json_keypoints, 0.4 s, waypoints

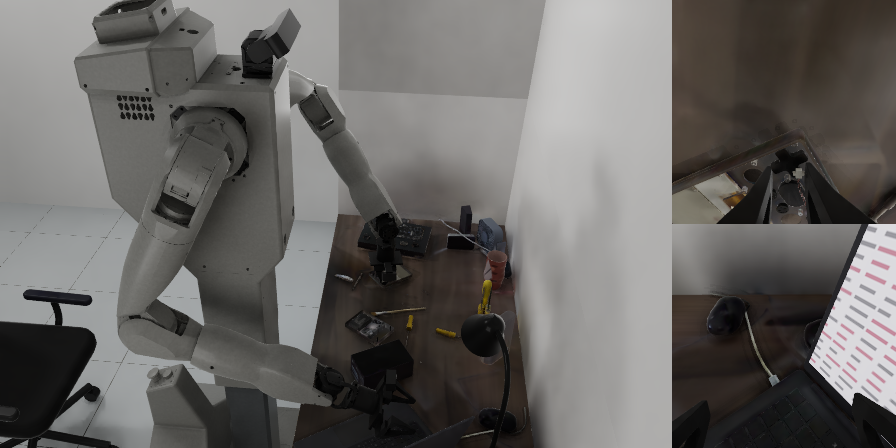R 452 -246 115, 94 -1 -35, -1 -100 0, 89. L 371 366 23, -1 1 -100, -99 -17 1, 20. Base. Camera 376 -1240 1334, -8 82 -56, 100 10 0
{"right": {"points": [339.9, -244.8, 157.0, 452.8, -191.2, 115.2, 451.9, -300.2, 114.9]}, "left": {"points": [372.6, 364.8, 142.7, 351.6, 362.9, 22.9, 390.8, 369.7, 22.6]}, "base": [0.0, 0.0, 0.000]}

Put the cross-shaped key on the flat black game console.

{"right": {"points": [339.9, -244.8, 157.0, 452.9, -191.3, 115.1, 451.8, -300.3, 114.9]}, "left": {"points": [369.2, 363.7, 138.6, 349.8, 362.5, 18.8, 385.9, 368.0, 18.5]}}
